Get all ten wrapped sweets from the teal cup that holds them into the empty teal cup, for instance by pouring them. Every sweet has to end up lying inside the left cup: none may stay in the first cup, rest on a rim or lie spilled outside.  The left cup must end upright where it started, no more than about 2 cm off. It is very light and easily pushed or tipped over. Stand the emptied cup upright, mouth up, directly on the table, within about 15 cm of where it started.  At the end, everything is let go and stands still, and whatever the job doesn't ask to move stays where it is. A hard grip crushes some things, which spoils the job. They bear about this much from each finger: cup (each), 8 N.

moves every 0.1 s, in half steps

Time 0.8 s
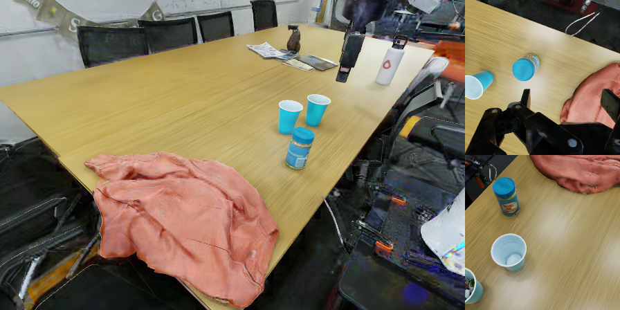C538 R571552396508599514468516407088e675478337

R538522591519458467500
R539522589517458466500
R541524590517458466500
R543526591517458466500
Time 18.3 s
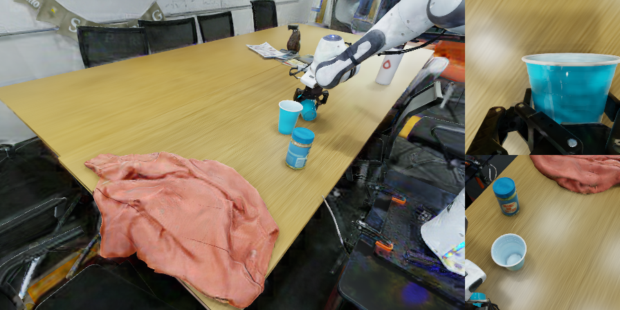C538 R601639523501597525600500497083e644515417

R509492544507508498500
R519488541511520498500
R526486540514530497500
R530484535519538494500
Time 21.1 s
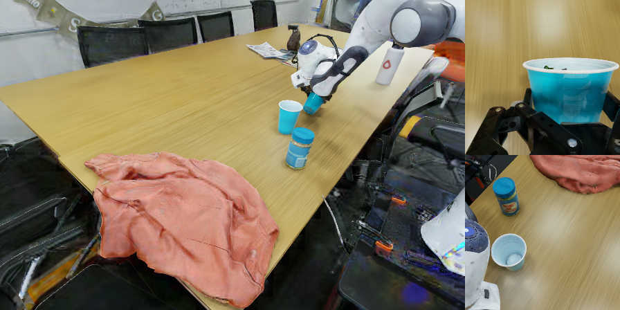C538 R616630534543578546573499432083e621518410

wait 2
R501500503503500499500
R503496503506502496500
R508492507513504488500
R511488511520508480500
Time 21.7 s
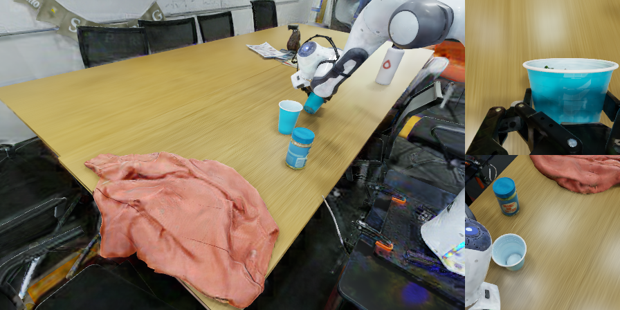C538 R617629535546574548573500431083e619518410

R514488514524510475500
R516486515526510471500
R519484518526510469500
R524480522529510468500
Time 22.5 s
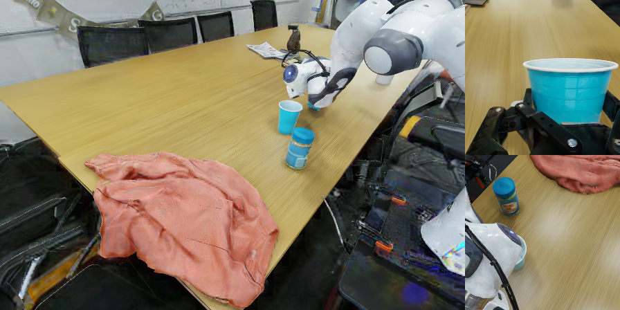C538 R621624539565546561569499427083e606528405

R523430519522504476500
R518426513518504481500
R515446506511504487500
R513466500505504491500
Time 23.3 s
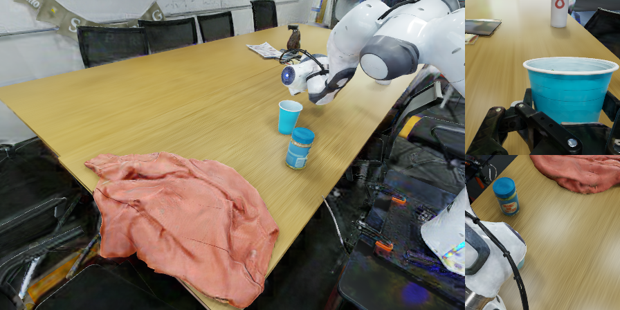C538 R623613542569531565569500427083e603529403

R510496497
R507496498
hold
hold
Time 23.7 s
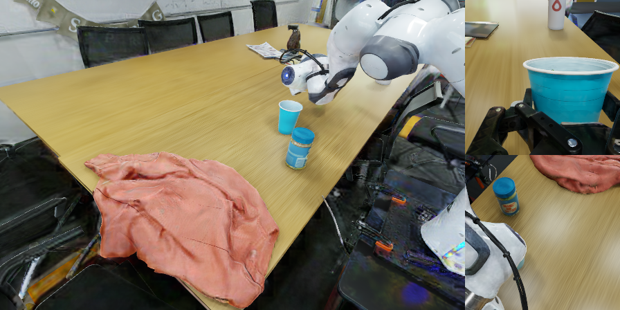C538 R624612542570530564568499426083e603529403

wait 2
R488498493501500503500
R477494487504502506500
R452484474511502511500
R432476460516504515500
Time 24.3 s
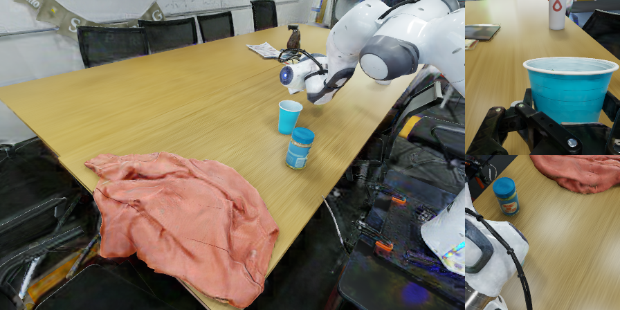C538 R622612542570530565567502426083e602529402

R429474456517504513500
R425472449516504515500
R427474445517506517500
R428474441517506517500
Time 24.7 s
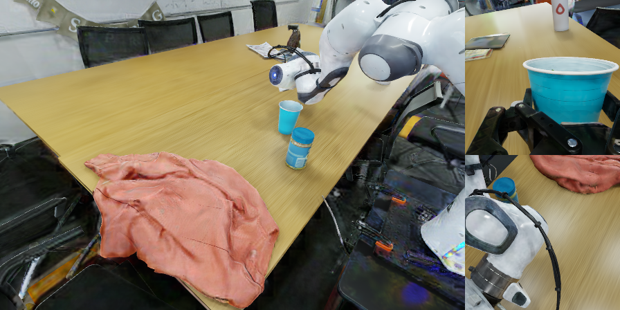C538 R608607537568527568566516427083e598528397

R428474437516506519500
R428476435518506520500
R428478435518506520500
R430480435518508520500
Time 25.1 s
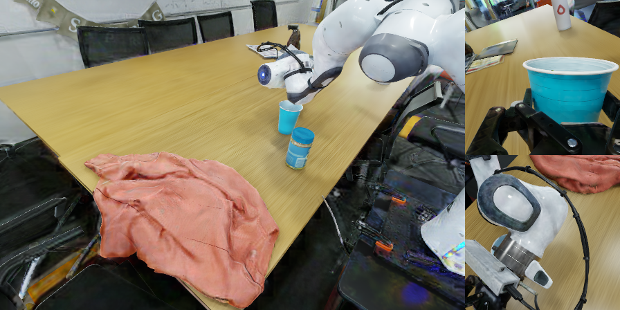C538 R597603531567526570564528428083e595526392

R430480435518508520500
R430480437518506520500
R426480440520506520500
R424480442522506521500
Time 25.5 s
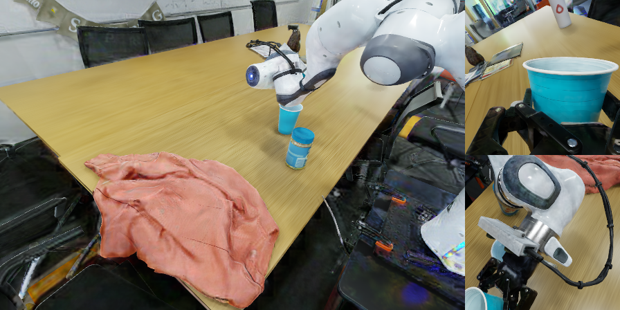C538 R585600523566524571559542431083e592525386

R423480443523506519500
R422482445525506520500
R420486445524508522500
R423490448525508520500
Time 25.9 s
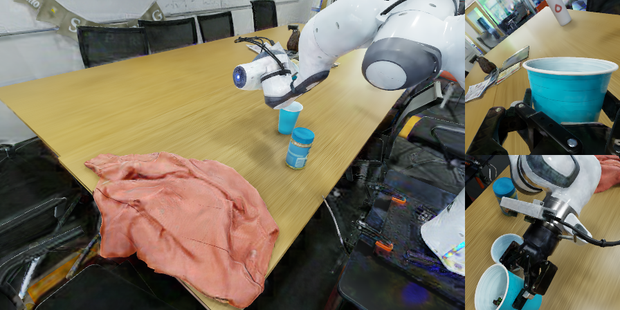C538 R571596514566522572551558436083e589525380

R423494450528508521500
R420498451532506523500
R436502461527506519500
R438506460531506520500
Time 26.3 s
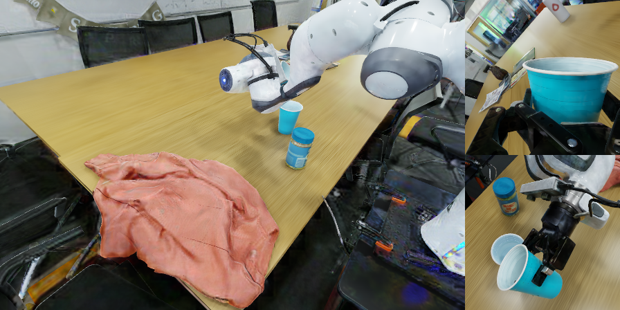C538 R560595507565519573541572444083e586528376

R441508459536508524500
R447512459540508526500
R454516457541508526500
R475518465543506529500e481536478
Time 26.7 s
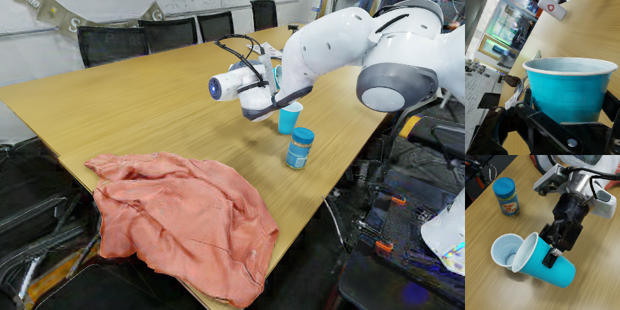C538 R553596500566516574528586457083e583532372

R491520473544506529500e485530477
R504512482542504531500
R513504488537502531500
R519498490534500530500
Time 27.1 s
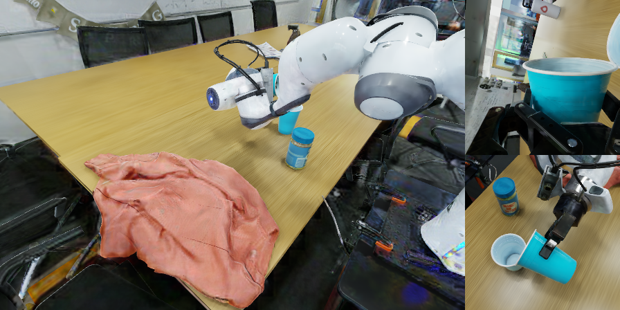C538 R553599497566512574511596474083e582535370

R519494488532498529500
R518496487528496528500
R518496487524494526500
R516494487519494522500
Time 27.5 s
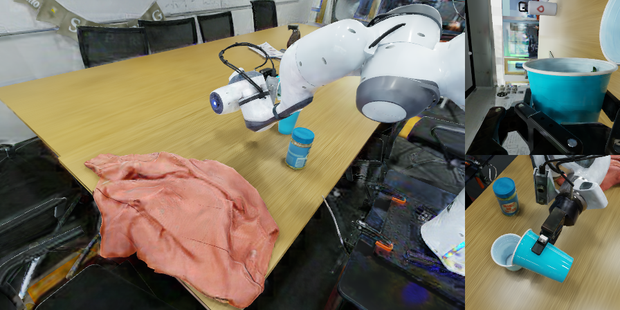C538 R555600496565510575496599489083e581534367

R515490489515494518500
R515488489511496515500
R514488490508496514500
R514488490508496512500
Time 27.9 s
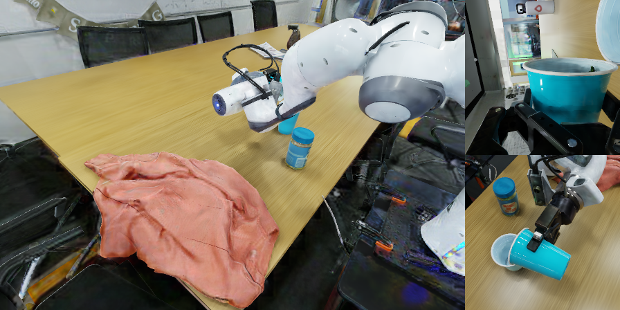C538 R556599496564510576489599496083e581533365

R512490490507496511500
R512490490507496511500
R512490490507496511500
R512490492507496511500
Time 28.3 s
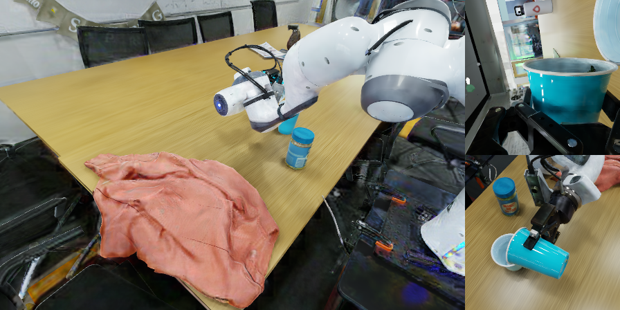C538 R557598495564510576483598502083e581532364

R512490492507494511500
R512490492507494511500
R512490490507496511500
R513490488507496511500
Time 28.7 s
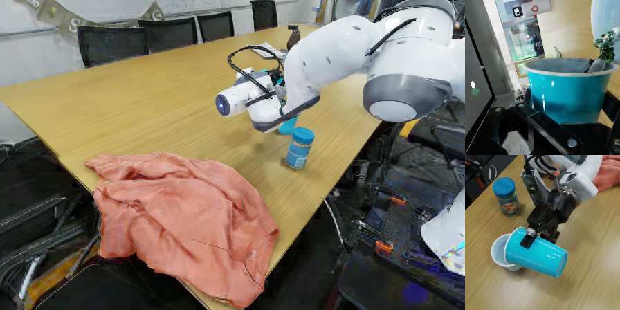C538 R558598495563509577477597507083e581531363

R512490490507496511500
R514490490505496510500
R514490490505496510500
R514492490505496510500
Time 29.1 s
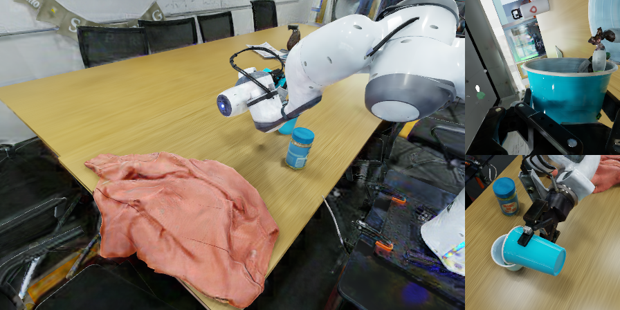C538 R559597494563509577472595511083e581530361

R514492490506496513500
R515492489508496514500
R516492487508496514500
R518492485509494516500
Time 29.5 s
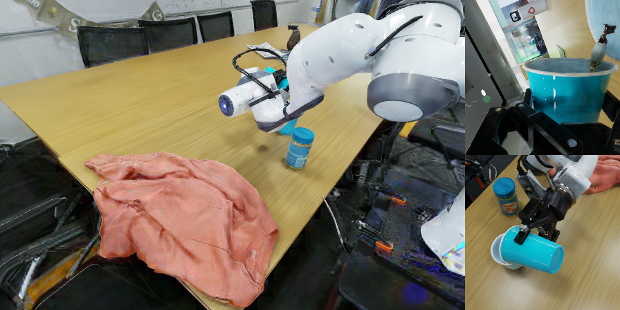C538 R560597493562509578466592517083e582529360

R519492484512494519500
R523492483512496524500
R524492481514496525500
R521492484508496518500
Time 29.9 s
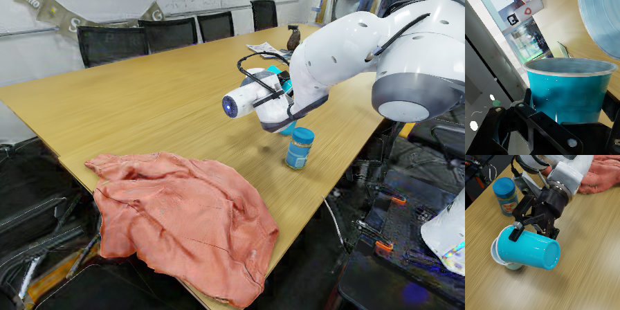C538 R561596492561509579456586524083e582527357

R521494484508496518500
R521494484510496519500
R518494487507496515500
R515496489501496509500
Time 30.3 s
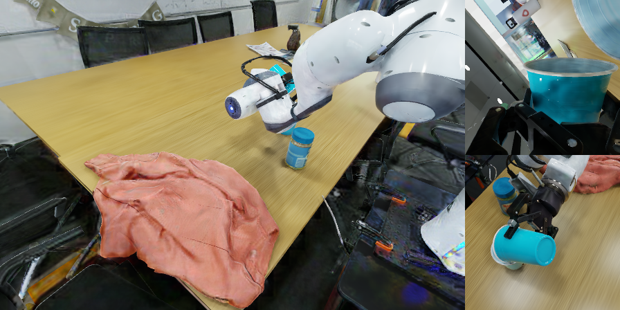C538 R563596491560509579449581530083e582526355

R512496492
R509496493
R508496495
R508496495
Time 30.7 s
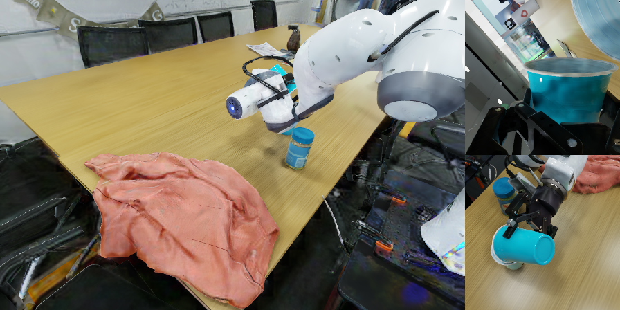C538 R563596491560509580448580529083e582526355

R508496495
R507496494
R504498495
hold
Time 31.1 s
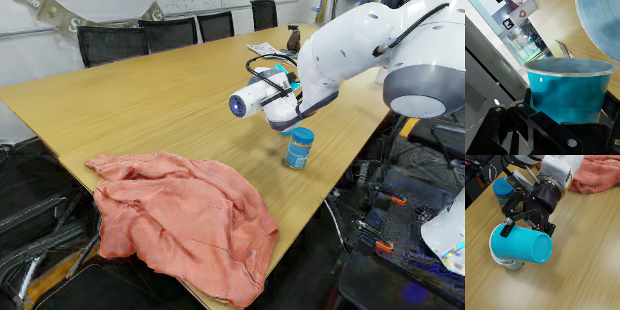C538 R564595490559511580447581527083e583523353

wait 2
R497500503
R497500503
R497496507500500494500
R498492510496498488500
R503482516491494473500
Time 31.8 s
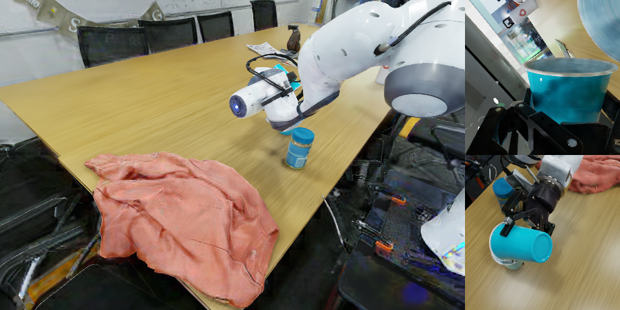C538 R564595490558510581449582526083e583523353

R507476520484492462500
R515474523481490454500
R519476522478490451500
R526478521474490450500
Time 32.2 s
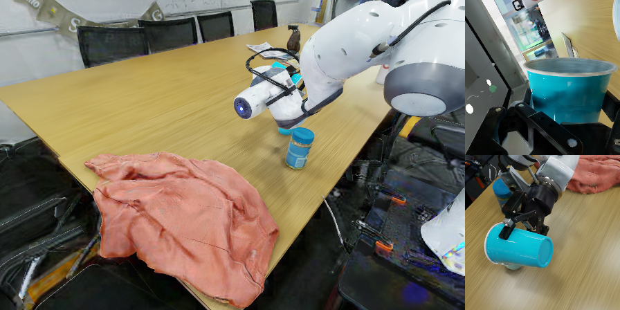C538 R566591493555504583467593518083e584522354

R532480518474490450500
R536482518474490450500
R541482515474490450500
R544486512472490449500
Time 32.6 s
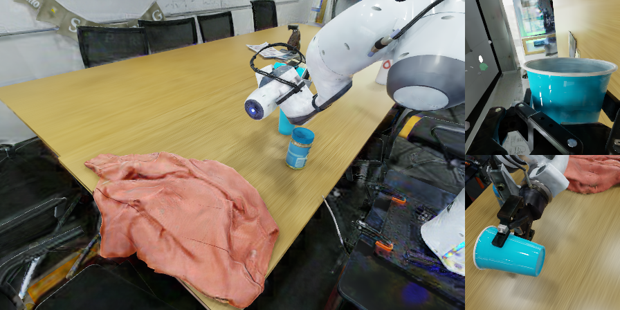C538 R571588497550499586491599506083e585520354

R547486511472490449500
R550490510474490450500
R552490509474490450500
R557494508474490450500
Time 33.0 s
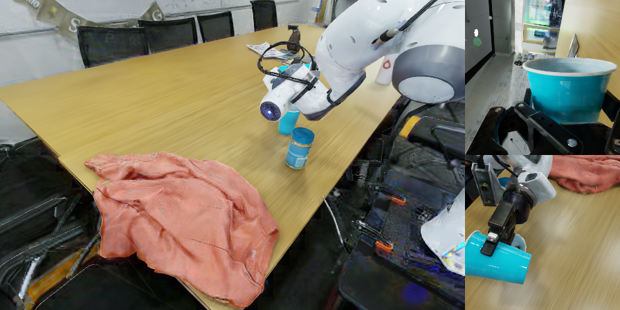C538 R579587500544497590516599495083e586517354

R557494508476490450500
R559498509476490450500
R559498509476490450500e519470505
R559500509476490450500e519472507
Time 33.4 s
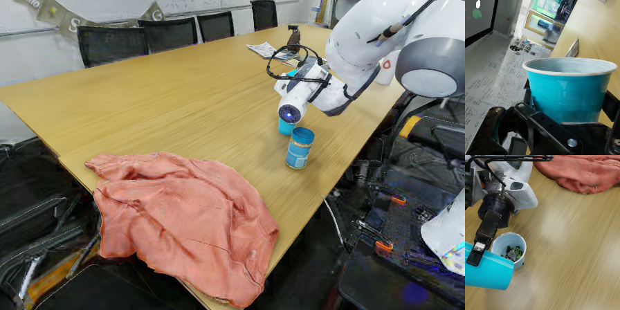C538 R588588502538497592541590486083e588515354

R559502509476490450500
R560506510476490450500
R560508512478490451500
R559510514478490451500
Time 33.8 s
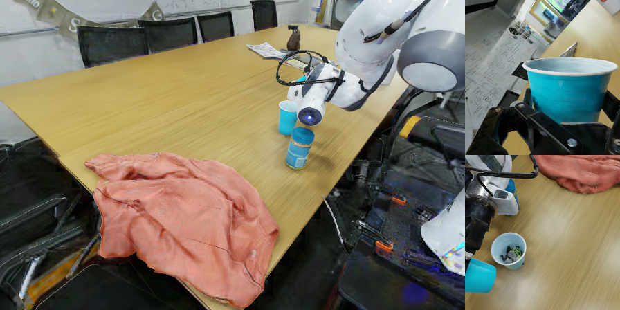C538 R597591503531499595563575480083e589513355

R558512515478490449500
R558516517478490449500
R556518521480490450500
R554522522480490450500
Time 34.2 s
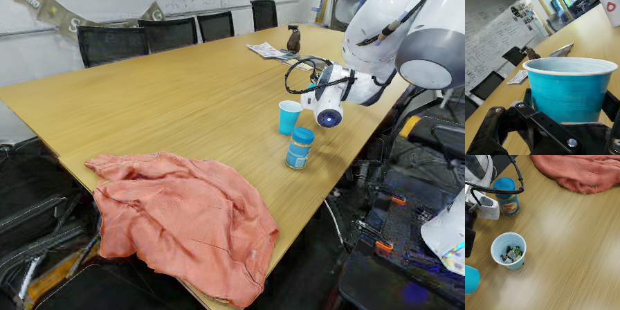C538 R606595503525504597580555477083e589513356

R552524526483488449500e494516532
R550528527484488447500e490522533
R548534526484488447500
R541540526483488449500
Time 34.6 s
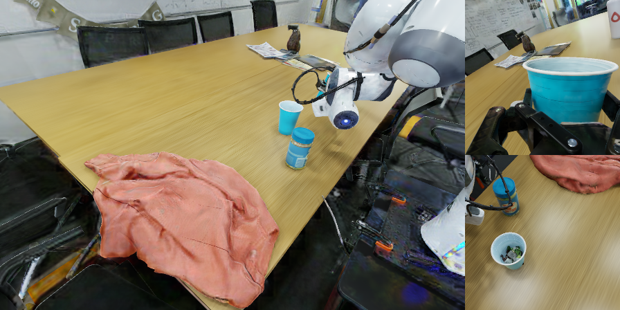C538 R615600504521509597592531478083e589514360

R535546526483488449500
R533556525483488449500
R533564527485488449500
R528578528490490464500
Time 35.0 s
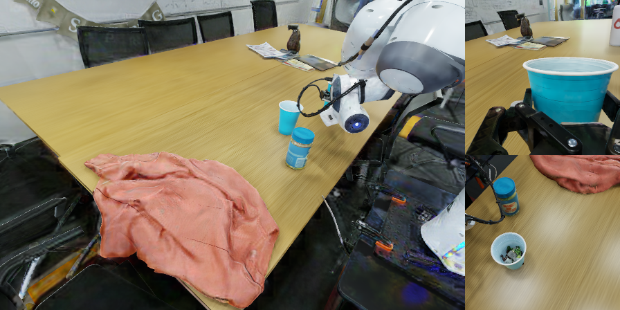C538 R622609504518515597598507481083e587518364

R521584529496494477500e480568552
R510572531500496487500e484560549
R501558532505496493500
R496548533506496496500
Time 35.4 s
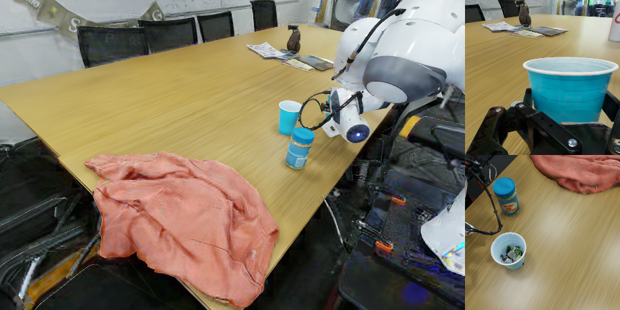C538 R625620504517517597598499483083e585525368

R493530531507498498500
R492524522504498501500
R490518515501500503500
R491512514
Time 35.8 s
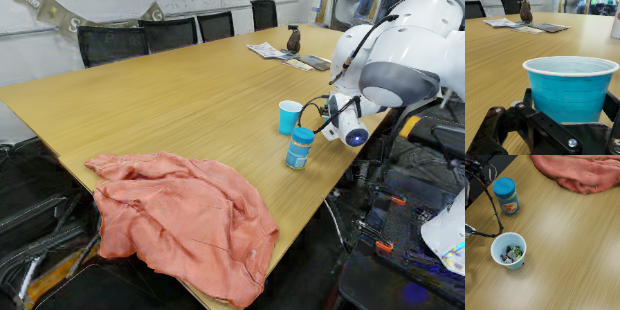C538 R625623504517518597599498484084e584527369

R490514509499500504500
R492514505497500503500
R492514504495500502500
R492512505
